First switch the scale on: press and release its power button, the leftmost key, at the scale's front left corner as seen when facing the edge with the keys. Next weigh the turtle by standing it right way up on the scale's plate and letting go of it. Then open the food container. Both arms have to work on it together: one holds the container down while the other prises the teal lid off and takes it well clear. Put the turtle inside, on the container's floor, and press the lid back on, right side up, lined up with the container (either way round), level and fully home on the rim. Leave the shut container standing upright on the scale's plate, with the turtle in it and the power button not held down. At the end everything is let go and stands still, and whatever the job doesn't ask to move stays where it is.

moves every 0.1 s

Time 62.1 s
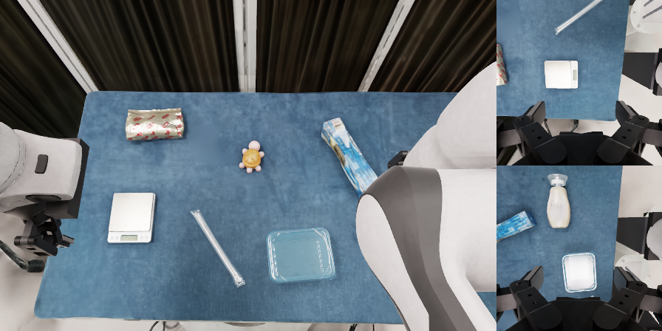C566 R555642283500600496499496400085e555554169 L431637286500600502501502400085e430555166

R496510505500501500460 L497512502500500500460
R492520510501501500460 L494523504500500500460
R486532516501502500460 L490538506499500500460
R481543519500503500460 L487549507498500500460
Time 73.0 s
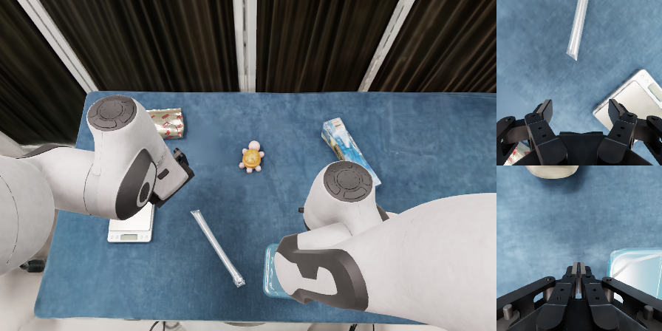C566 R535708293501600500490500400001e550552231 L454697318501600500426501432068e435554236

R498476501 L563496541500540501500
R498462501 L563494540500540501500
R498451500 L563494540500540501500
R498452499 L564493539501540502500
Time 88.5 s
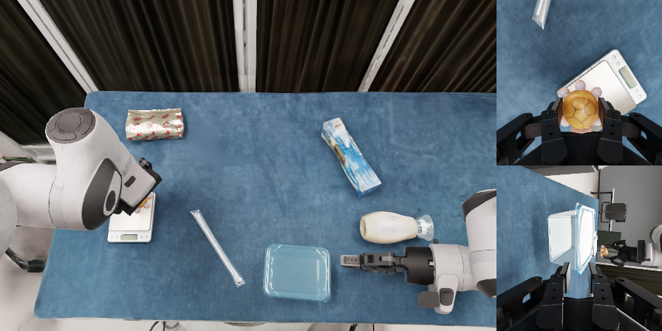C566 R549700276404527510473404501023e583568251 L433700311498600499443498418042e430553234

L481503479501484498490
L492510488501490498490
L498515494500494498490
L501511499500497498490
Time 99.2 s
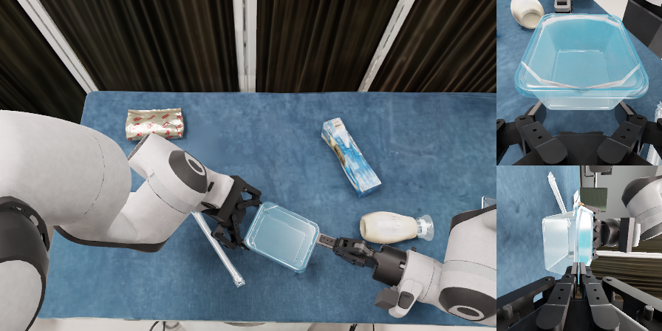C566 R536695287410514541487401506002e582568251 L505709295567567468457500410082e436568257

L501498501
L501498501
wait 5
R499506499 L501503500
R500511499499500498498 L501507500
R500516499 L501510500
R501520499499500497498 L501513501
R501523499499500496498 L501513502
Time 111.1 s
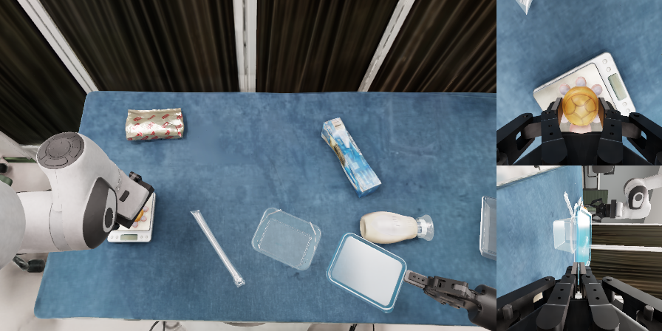C566 R577689267411517541485401507002e595566237 L429708306500600500454500411042e431555237

L500474500
L512462498
L523451496
L535456492
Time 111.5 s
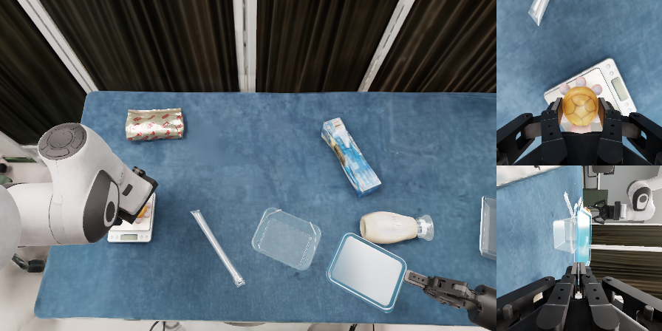C566 R577689267411517541485401507002e595566237 L432703308501600499453500412042e432553234

L543465489500498501490
L546477487
L531487486
L529492486
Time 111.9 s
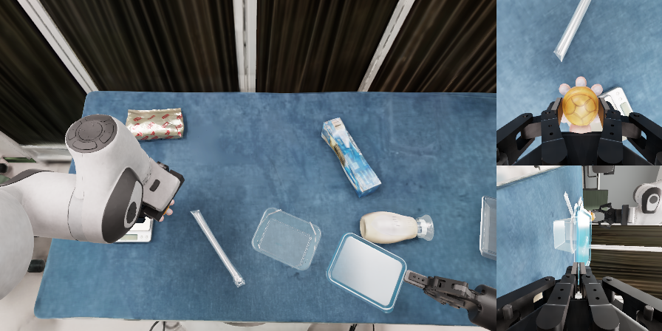C566 R577689267411517541485401508002e595566237 L448696307502600500453500412042e434551227

L529492486500498502490
L535491486500497502490
L527491487500498502490
L529490488500498502490
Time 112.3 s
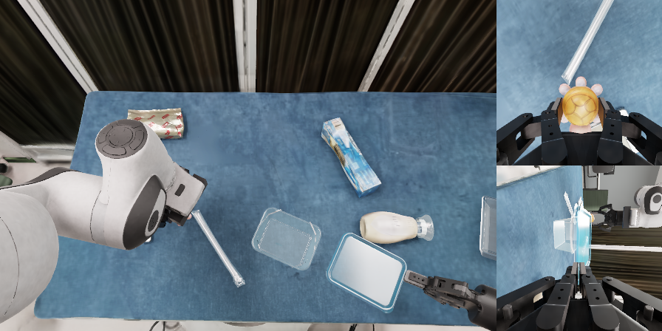C566 R577689267411517541485401508002e595566237 L458696305502600499454500411042e436551227

L531489489500498502490
L536488489500497502490
L528488492500498502490
L530489492500498503490
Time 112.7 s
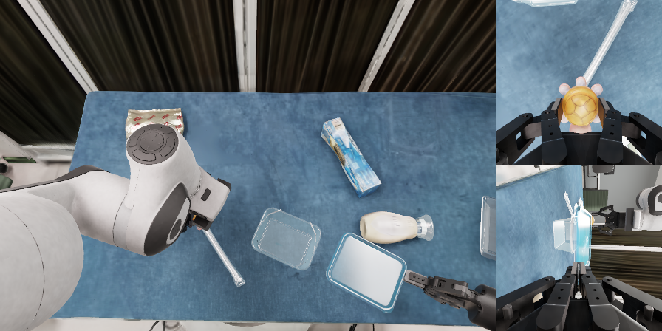C566 R577689267411517541485401508002e595566237 L469695302502600499454500411042e439551226

L531489491500498503490
L536490491500498503490
L527491493500498503490
L528492493500498503490
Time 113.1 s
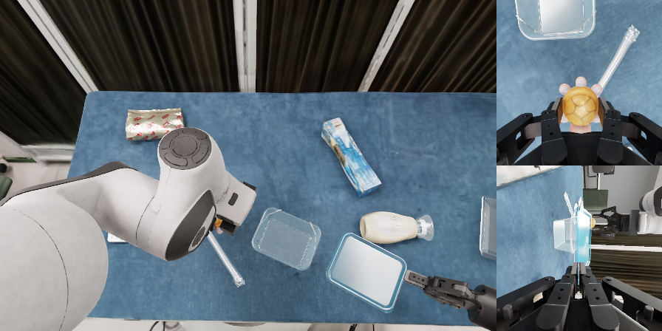C566 R577689267411517541485401508002e595566237 L482693299502600499454500411042e441551225

L530494493500498503490
L535495492500498503490
L527496494500498503490
L529497494500498503490
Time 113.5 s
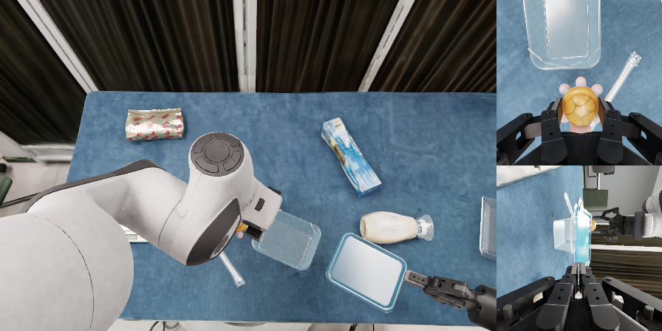C566 R577689267411517541485401508002e595566237 L493692296503600499455500411042e443551225

L531496494500498503490
L536496493500498503490
L527496495500498503490
L529496494500498503490
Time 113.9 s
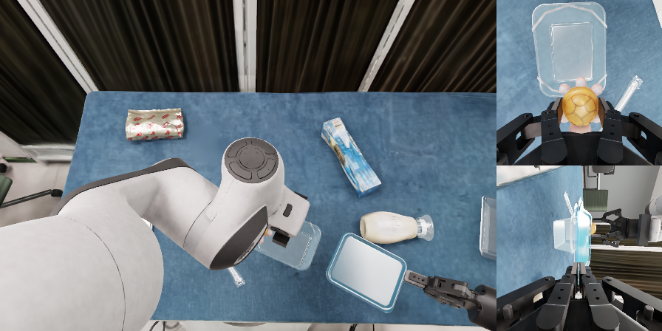C566 R577689267411517541485401508002e595566237 L503691293503600499455500411042e446552226

L530496494501498503490
L532496494501498503490
L526496495501498503490
L523498496501498503490
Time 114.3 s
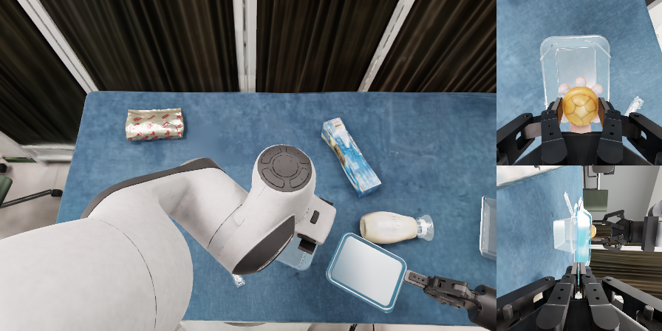C566 R577689267411517541485401508002e595566237 L514691290503600499456500410042e449553227

L518499498501498503490
L514499499501498503490
L512499500501498503490
L509499501501498503490
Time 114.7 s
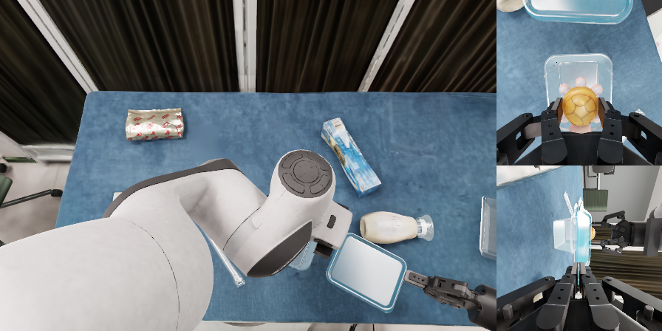C566 R577689267411517541485401508002e595566237 L520691288503600498456500410042e452554229

L505498502501498504490
L501501503501498504490
L498503504501498503490
L497505504501498503490
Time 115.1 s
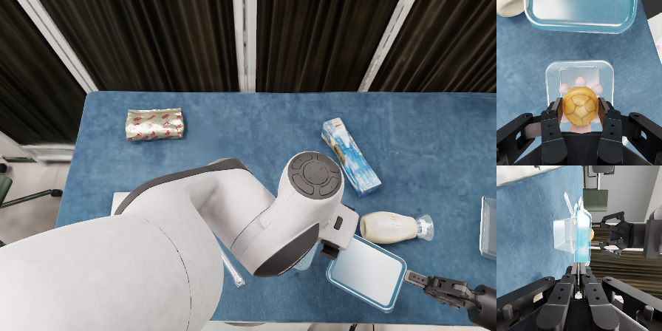C566 R577689267411517541485401508002e595566237 L522692288502600498456499410042e453555230

L496506504501498503490
L496505505502498503490
L497503506502498502490
L497500506503499502490
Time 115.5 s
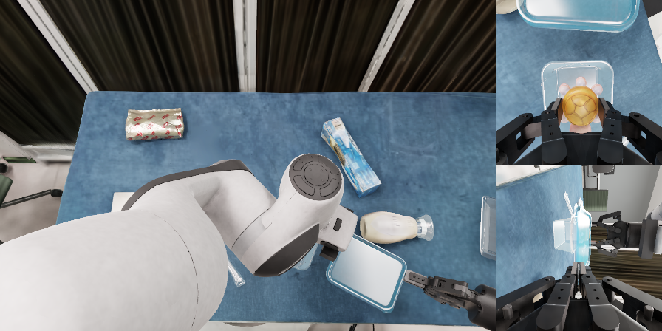C566 R577689267411517541485401508002e595566237 L522695287501600497456498410042e454556231

L497498506503499502490
L497497506503499502490
L497496506503498501490
L497496506503498501490
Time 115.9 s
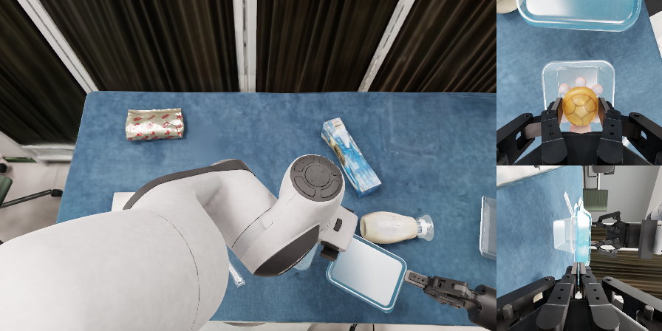C566 R577689267411517541485401508002e595566237 L522695288501600498457498410042e454556232

L497497505
L497497504
L497497503
L497498502
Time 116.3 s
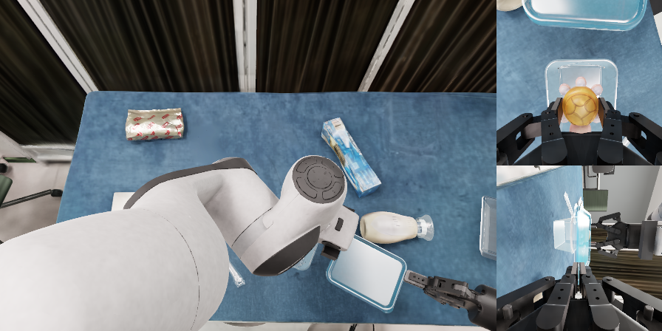C566 R577689267411517541485401508002e595566237 L522695288500600499457500410042e454556232

L497498502
L497498501
L498498500
L498498500
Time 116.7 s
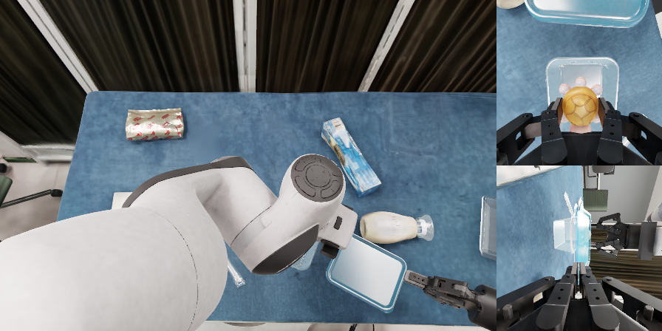C566 R577689267411517541485401508002e595566237 L522695289500600499458500409042e454556232

L499498499
L499498499
L499499499
L499499498
L498500498
